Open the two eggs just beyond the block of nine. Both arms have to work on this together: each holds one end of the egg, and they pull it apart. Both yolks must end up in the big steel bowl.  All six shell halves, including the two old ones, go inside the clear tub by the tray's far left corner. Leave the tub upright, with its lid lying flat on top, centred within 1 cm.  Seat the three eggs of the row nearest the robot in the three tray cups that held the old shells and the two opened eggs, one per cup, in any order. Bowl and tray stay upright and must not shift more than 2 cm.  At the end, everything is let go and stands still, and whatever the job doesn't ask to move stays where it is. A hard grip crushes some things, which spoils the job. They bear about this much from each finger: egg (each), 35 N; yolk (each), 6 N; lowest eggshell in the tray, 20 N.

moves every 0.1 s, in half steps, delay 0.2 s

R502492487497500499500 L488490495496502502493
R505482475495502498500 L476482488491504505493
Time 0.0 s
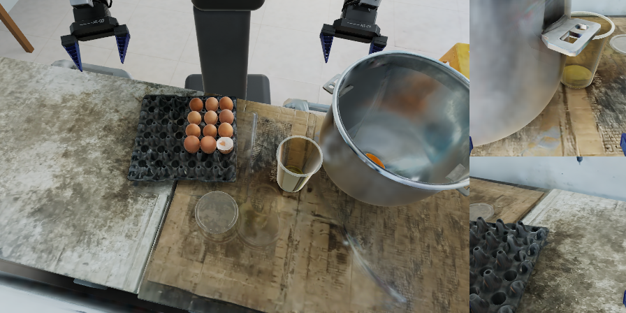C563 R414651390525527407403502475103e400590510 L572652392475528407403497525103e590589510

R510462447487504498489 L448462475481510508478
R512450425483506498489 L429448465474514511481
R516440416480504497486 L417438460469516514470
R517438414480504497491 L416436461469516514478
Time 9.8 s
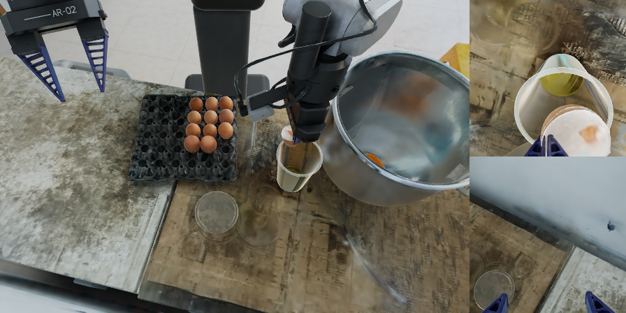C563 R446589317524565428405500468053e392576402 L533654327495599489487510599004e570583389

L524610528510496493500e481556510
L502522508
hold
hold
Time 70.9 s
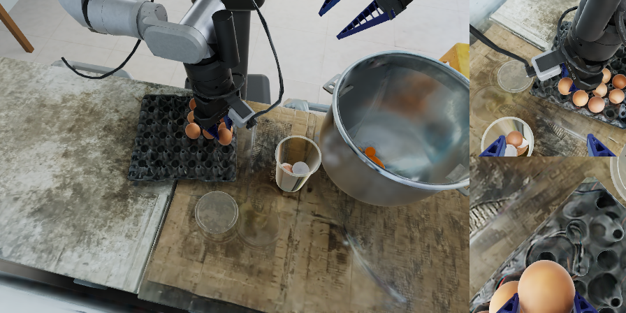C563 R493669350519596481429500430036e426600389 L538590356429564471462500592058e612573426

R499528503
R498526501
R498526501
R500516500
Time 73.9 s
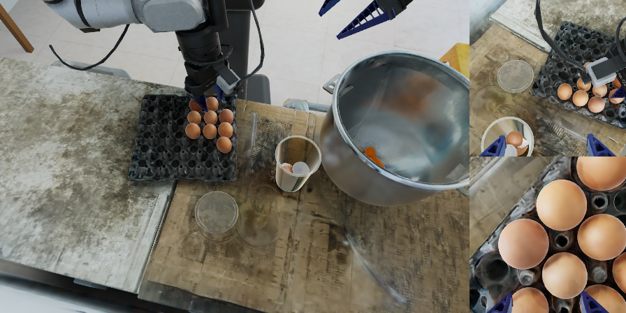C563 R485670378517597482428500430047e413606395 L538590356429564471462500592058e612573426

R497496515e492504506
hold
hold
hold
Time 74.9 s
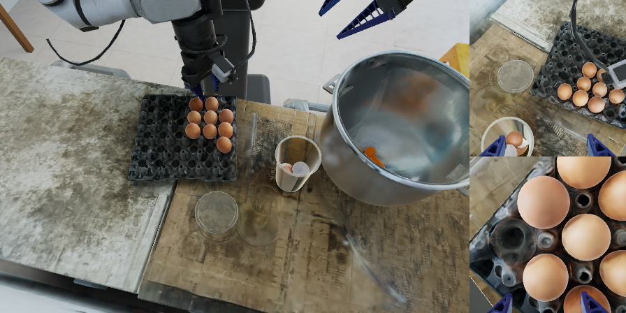C563 R483672382518596481428500430047e410609398 L538590356429564471462500592058e612573426

R496528497
R497522499
R498518501
R500510500500498500482
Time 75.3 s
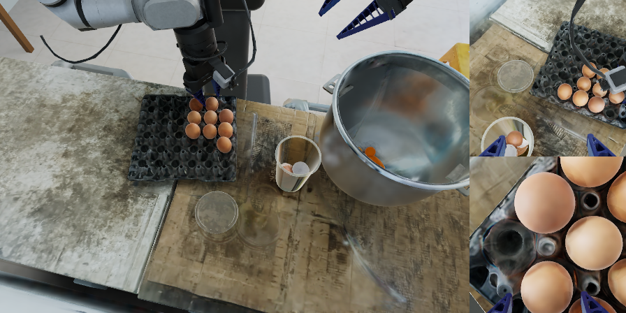C563 R483678383518597481428500430047e410609398 L538590356429564471462500592058e612573426

R500504500500498500482
R500502500500500500491
R500502500500500500495
R500502500500500500495
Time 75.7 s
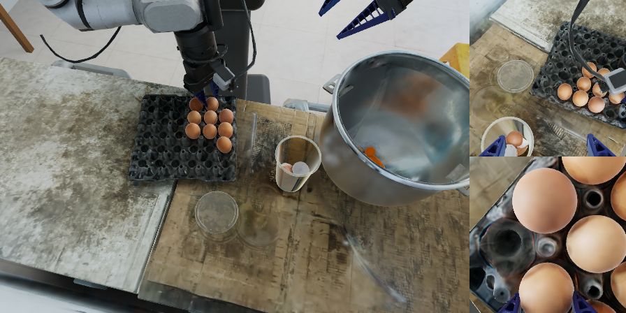C563 R484679383518596481429500430035e410609399 L538590356429564471462500592058e612573426

R500502500500500500495
R500488500500500500505
R500476500
R500448500
R501426497
R503418494e502440474
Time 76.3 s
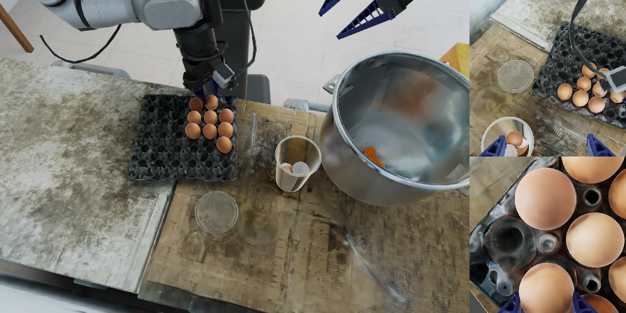C563 R483676383518597482429500430035e410607398 L538590356429564471462500592058e612573426

R503418494e502432474
R502438495
R502458495
R499480498
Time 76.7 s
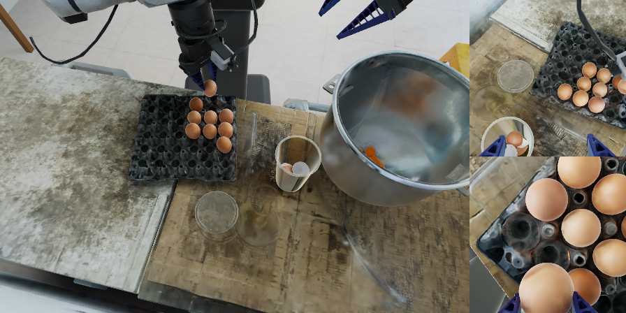C563 R483661383518597482429500430035e410598393 L538590356429564471462500592058e612573426

R501492497e500482496
Re500486496
hold
hold
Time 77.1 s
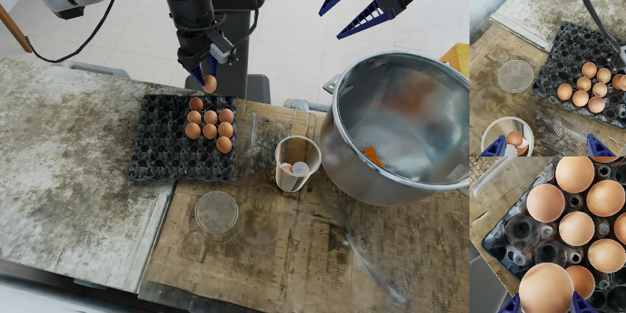C563 R483657383518597481429500430035e410594392 L538590356429564471462500592058e612573426

hold
R502500492e504500498
R509504470e508504498
R514510442e512510498
R515514417499502498500e514516497
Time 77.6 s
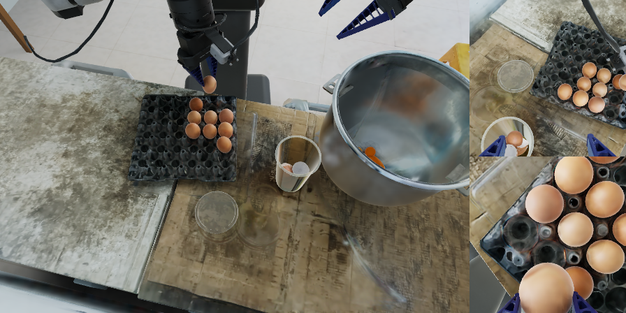C563 R484657381518597482429500429035e411594392 L538590356429564471462500592058e612573426

R509520407e515520499
R499526405e518520499
R490532410e516520500
R485532422e516518500
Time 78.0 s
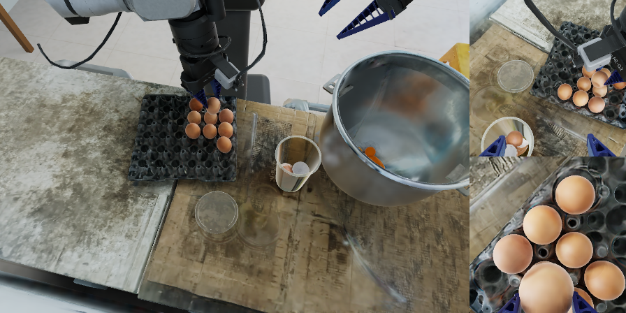C563 R486660365519596481430500429035e414597391 L538590356429564471462499592058e612573426

R484526440e513514500
R488516465e509508500
R495508487e506504499
R500502496
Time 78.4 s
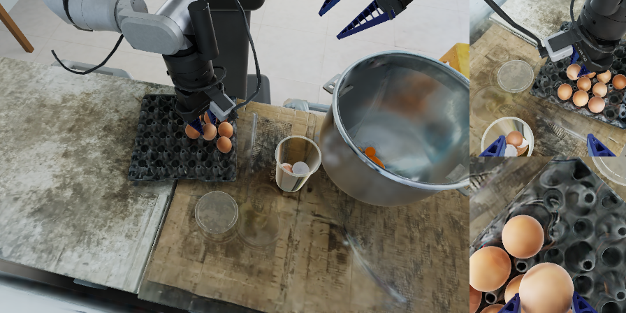C563 R483666351519596481429500430035e417600391 L538590356429564471462499592058e612573426

R501500497
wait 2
R500512500
R500522500
R499530503
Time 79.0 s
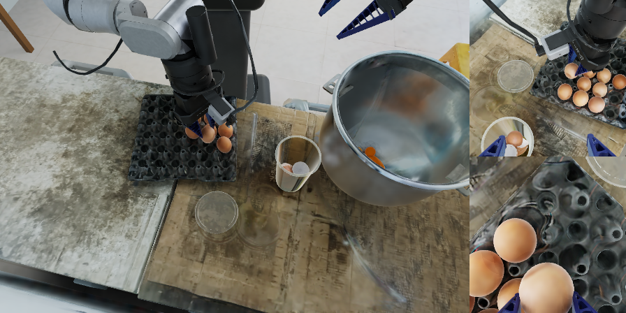C563 R483667350519596481429500430035e417601392 L538590356429564471462499592058e612573426

R499530503
R499528503
R498528501
R498528501
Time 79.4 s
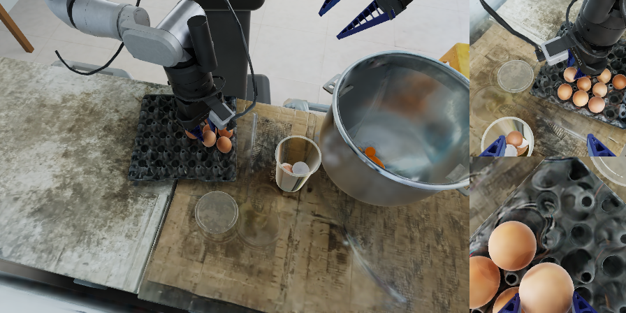C563 R483672350519596481429500430035e417604392 L538590356429564471462499592058e612573426

R498528501
R498518501
R498514501
R500514500
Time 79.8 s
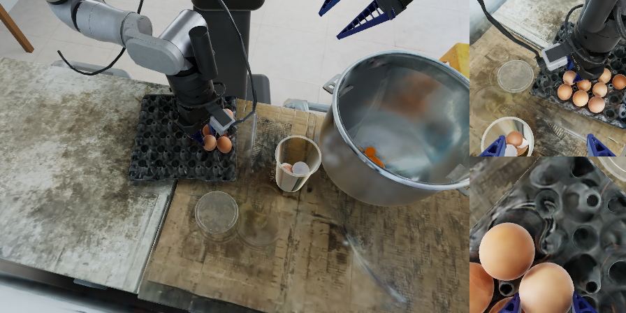C563 R483677350519596481429500430035e417605393 L538590356429564471462499592058e612573426

R499510503501500502514
R498504501501500502512
R497502499501500502507
hold
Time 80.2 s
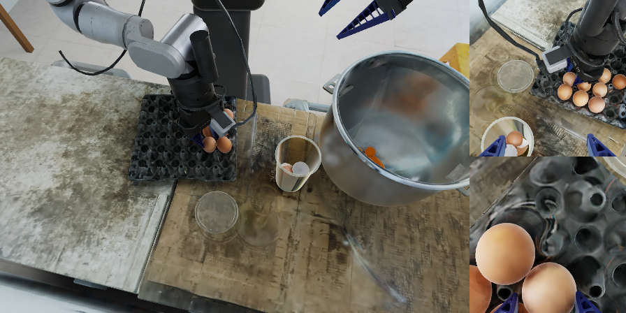C563 R483679350519596481429500430046e418606393 L538590356429564471462499592058e612573426

hold
hold
R500480500
R500460500
R501448497
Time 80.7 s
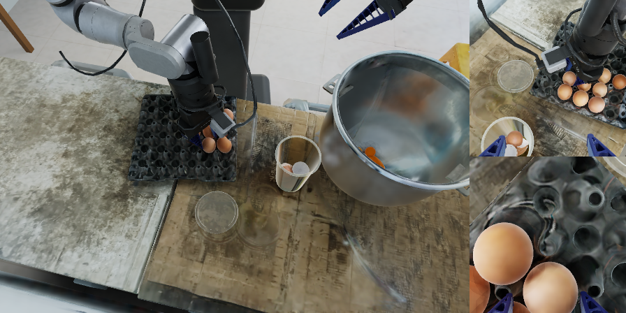C563 R483678350518597482429500430046e418606393 L538590356429564471462499592058e612573426

R502450499
R502470499
R501490497
hold
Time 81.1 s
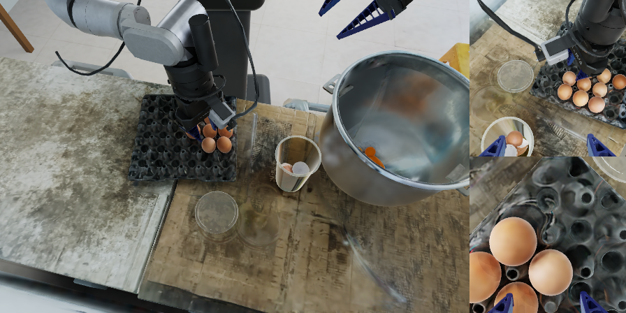C563 R483669350518597481429500430046e418602392 L538590356429564471462499592058e612573426

hold
R497500506e495502503
R491502525e484506508
R483506550e468512517
R476508570e459516524
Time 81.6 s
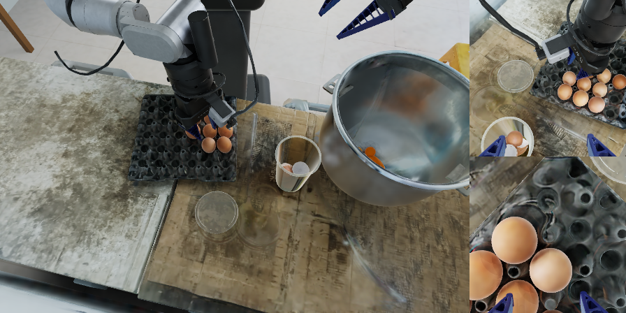C563 R483669351518597481429500430046e416602392 L538590356429564471462499592058e612573426

R473506585e453516530
R471502595e452516533
R471500595e454514533
R474498587e461510532
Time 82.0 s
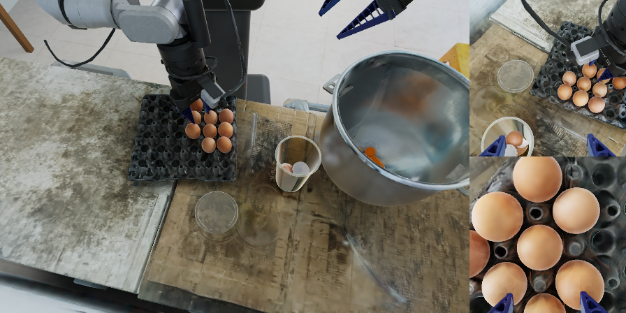C563 R477670366518597481428500431046e408605397 L538590356429564471462499592058e612573426

R480496569e469506526
R490496544e482504517
R496498518e492502506
hold
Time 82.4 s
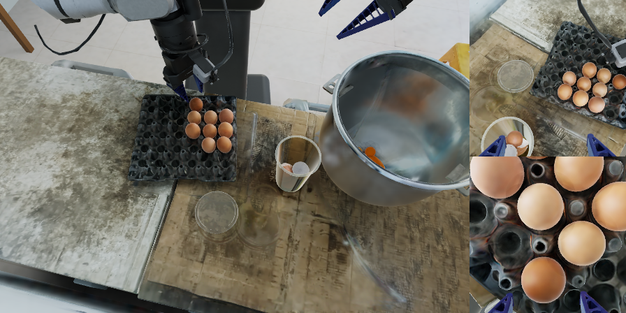C563 R472670382518597481429500430046e401607403 L538590356429564471462499592058e612573426

hold
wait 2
R499510498
R500522496
R499528498
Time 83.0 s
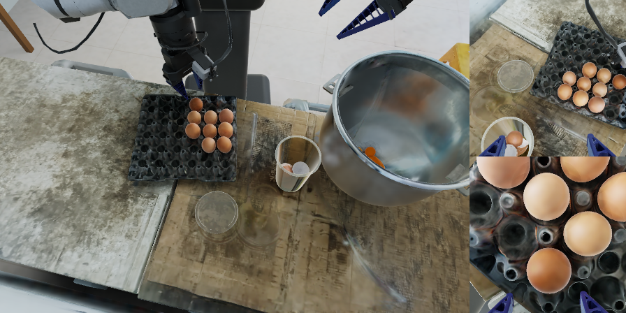C563 R472670383518596481429500430046e400607404 L538590356429564471462499592058e612573426

R502528499
R502528499e498500501
R500528500e498498501
R497522499
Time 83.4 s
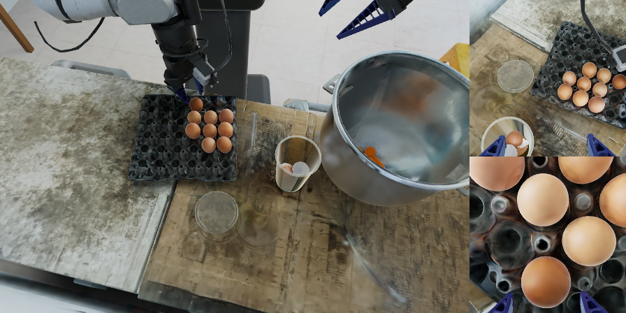C563 R472675382518596481429500430046e400609405 L538590356429564471462499592058e612573426

R498518501
R498510501500498500483
R500504500500498500483
R500502500500500500491
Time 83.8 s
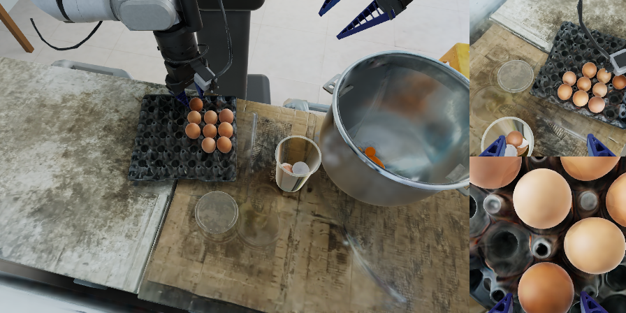C563 R472679382518596481429500430039e399609405 L538590356429564471462499592058e612573426

R500502500500500500494
R500502500500500500494
R500502500500500500494
R500488500500500500504
R500476500
R502448499
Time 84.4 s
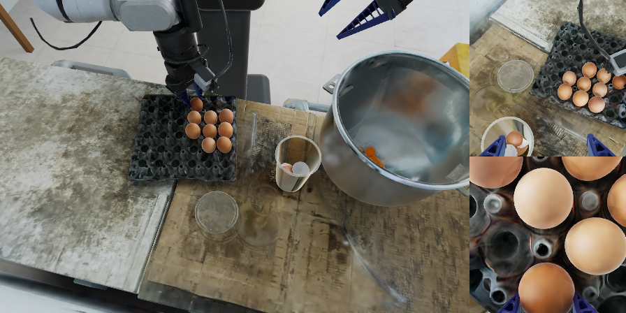C563 R472679382518596481429500430036e399609405 L538590356429564471462499592058e612573426

R501428497
R503418494
R502420495
R502440495e499444478
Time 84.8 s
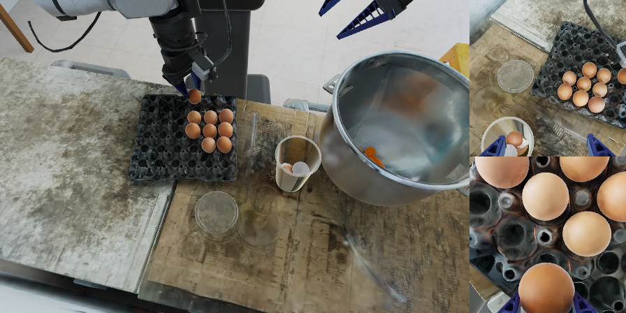C563 R472666383518597482429500430036e399603402 L538590356429564471462499592058e612573426

R502458495e498446483
R501480497
R502494499
hold
